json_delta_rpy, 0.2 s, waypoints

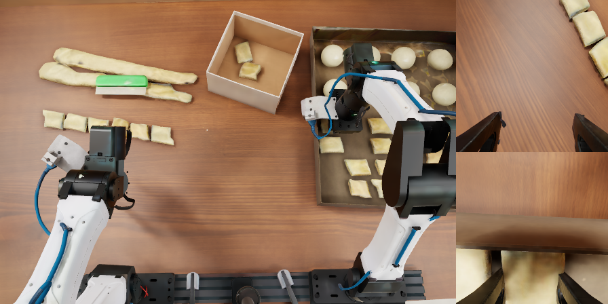R 378 -233 25, -1 10 -99, 100 0 -1, 36. L 243 329 126, 32 55 -77, 85 -53 -2, 52. Camera 38 27 919, 29 0 -96, -2 -100 -1

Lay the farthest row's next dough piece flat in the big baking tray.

{"right": {"position": {"x": -0.4, "y": 2.1, "z": -5.0}, "rotation": {"roll": 1.4, "pitch": 0.2, "yaw": 0.4}, "grip": 0.37}, "left": {"position": {"x": -0.1, "y": 0.7, "z": -1.0}, "rotation": {"roll": -0.2, "pitch": 0.0, "yaw": -0.4}, "grip": 0.56}}
